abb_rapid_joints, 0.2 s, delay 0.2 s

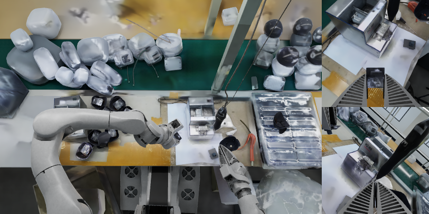R joints -160 -32 28 -145 -4 -7 6, 363 -290 142, 87 21 -44, 45 -69 57, 4. L joints -8 37 102 -124 -128 43 46, 400 -64 144, 23 -33 -92, -81 -59 2, 36. Camera 73 -6 1263, 40 2 -92, 5 -100 0
T_ROB_R: MoveAbsJ [-160.4,-32.0,27.7,-145.3,-3.9,-7.5,6.2], vmax, fine, tool0;
T_ROB_R: g_MoveTo 3.6;
T_ROB_L: MoveAbsJ [-7.9,37.1,102.5,-123.9,-128.2,43.1,46.3], vmax, fine, tool0;
T_ROB_L: g_MoveTo 36.5;

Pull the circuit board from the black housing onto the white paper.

T_ROB_R: MoveAbsJ [-157.7,-28.2,35.2,-138.7,2.1,-2.4,14.2], vmax, fine, tool0;
T_ROB_R: g_MoveTo 0.0;
T_ROB_L: MoveAbsJ [-2.3,30.3,103.9,-123.7,-123.5,36.2,49.9], vmax, fine, tool0;
T_ROB_L: g_MoveTo 30.3;
